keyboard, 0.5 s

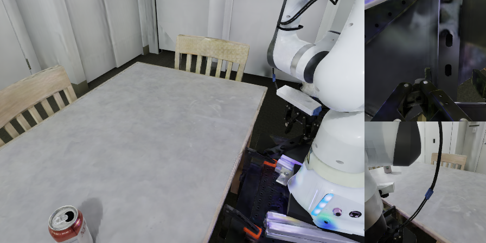R 388 537 649, -13 99 -6, -43 0 90, 59. Camera 558, 0 59 81, 100 0 0

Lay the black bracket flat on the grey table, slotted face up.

> a1 f13 s1 x1
